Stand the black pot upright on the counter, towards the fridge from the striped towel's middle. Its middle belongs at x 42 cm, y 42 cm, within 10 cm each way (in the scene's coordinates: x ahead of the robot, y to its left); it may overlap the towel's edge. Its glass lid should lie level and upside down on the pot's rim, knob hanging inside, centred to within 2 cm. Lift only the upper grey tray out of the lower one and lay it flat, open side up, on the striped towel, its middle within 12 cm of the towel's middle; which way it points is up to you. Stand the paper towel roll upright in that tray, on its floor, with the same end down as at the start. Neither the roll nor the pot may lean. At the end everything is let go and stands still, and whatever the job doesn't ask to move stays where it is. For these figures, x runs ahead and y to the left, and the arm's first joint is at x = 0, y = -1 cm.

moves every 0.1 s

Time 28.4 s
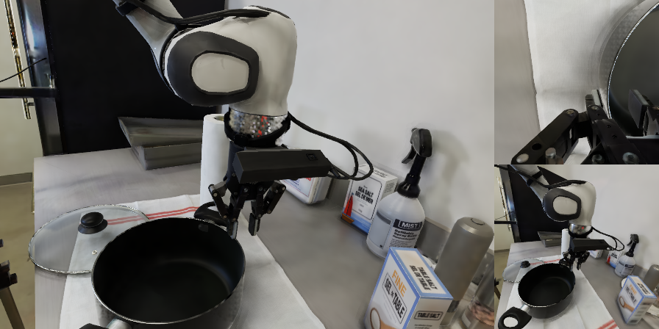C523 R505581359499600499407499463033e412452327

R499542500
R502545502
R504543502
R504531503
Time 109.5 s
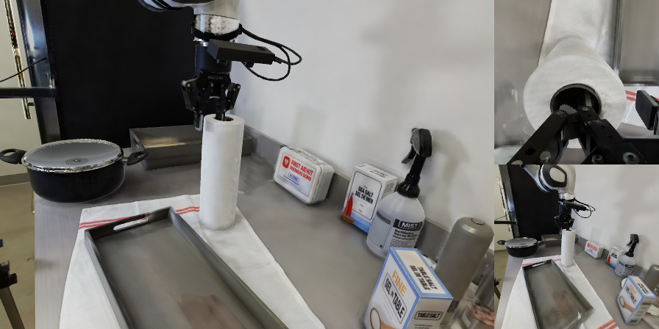C523 R484548409498600498422497438047e392443345

R506508504
R506506504
R506505504502499498460
R506505503502499498460
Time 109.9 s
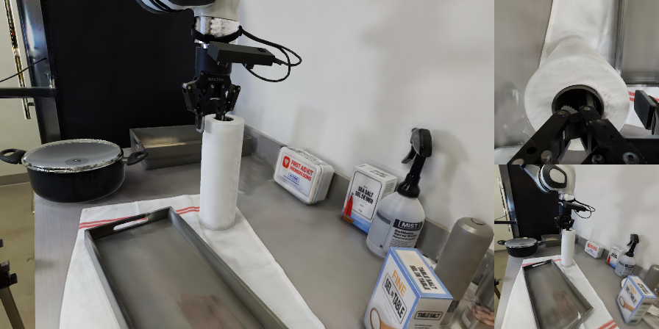C523 R484549409499600499422498438039e392444345

R505505502501499499460
R503505501501499500465
R501504501500499500472
R500504501500499500473
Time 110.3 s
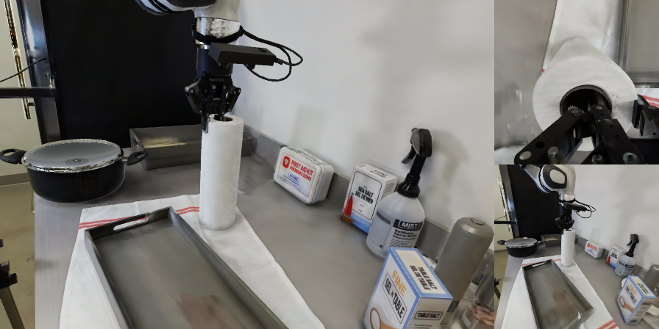C523 R485549410500600499422500437027e393444345

R500504500500500500473
R500504500
R500504500
R500504500
R499504500
R499492500
R499479500
R499461500
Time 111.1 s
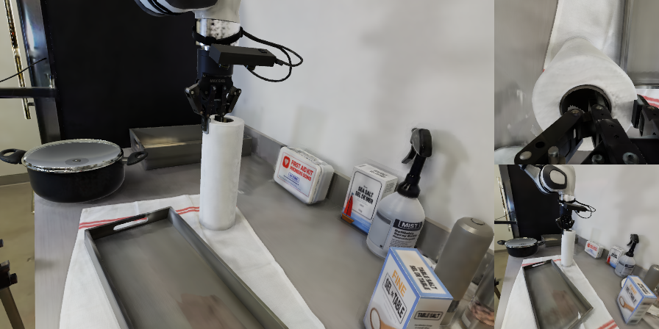C523 R485549410500600499422500437026e393444345

R499443499
R498433499
R497430498
R496444496
